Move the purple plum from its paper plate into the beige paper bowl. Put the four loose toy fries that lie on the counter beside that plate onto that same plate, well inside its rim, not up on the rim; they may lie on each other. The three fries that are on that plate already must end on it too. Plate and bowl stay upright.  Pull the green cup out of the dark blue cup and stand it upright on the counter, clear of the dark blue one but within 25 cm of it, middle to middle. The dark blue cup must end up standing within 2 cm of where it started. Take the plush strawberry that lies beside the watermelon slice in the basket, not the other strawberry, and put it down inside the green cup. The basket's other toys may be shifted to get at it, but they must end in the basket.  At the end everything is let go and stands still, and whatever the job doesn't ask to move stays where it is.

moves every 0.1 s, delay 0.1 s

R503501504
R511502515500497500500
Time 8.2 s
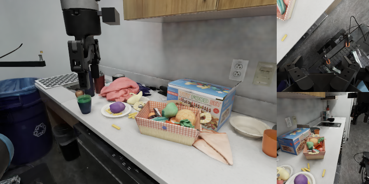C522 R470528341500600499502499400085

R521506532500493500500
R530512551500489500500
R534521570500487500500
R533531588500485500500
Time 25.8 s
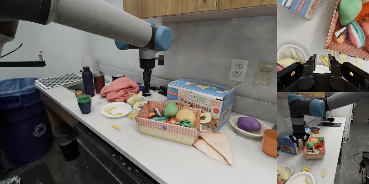C522 R505566430501600507486507401026

R435504521494496501500
R433504521494496500500
R470502508497498500500
R492500502
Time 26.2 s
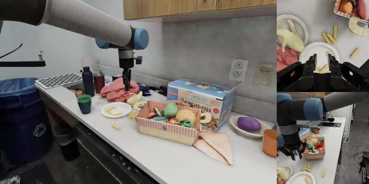C522 R482567438500600500491500400026

hold
hold
hold
R500504498500502500500
R499515488500508500500
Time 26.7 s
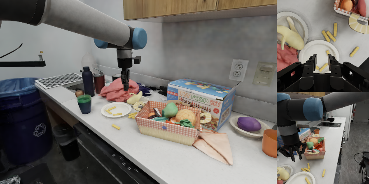C522 R482567438500600500491500400026

R496529475500515500500
R493542461500521500500
R489549451500525500500
R484552444500527500500
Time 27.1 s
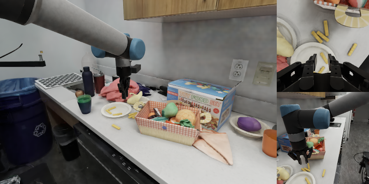C522 R480578428500600499473499404026

R480550442501528500500
R479544446501525499500
R481534455501521499500
R487521471500513500500
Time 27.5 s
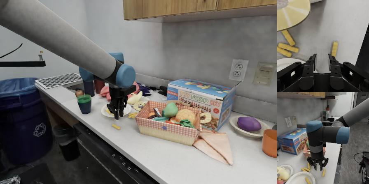C522 R472597406500600500441500419026

R494509486500506500500
R499501497
hold
hold
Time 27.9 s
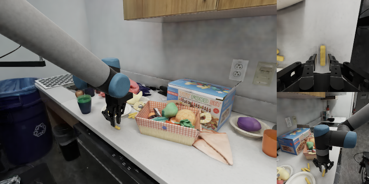C522 R471600403500600500437500422026

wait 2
R500501500
R500502500
R500503500
R500504500
R500505499
R499505499
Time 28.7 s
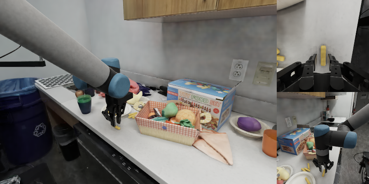C522 R471600403500600500437501422026

R499505499
R499505499
R500506499
R500506499
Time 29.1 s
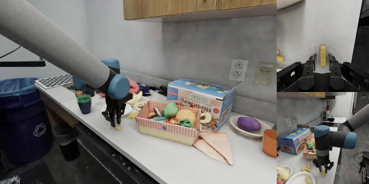C522 R471601403500600500437501422026

R500506499
R499506499499501501500
R499506499
R499505499
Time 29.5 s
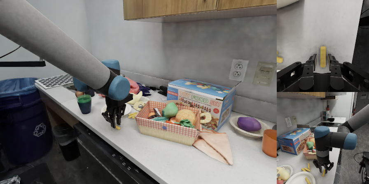C522 R471602403500600500436500423026

R500504499
R500503499
R500503499
R499503499
R499503499
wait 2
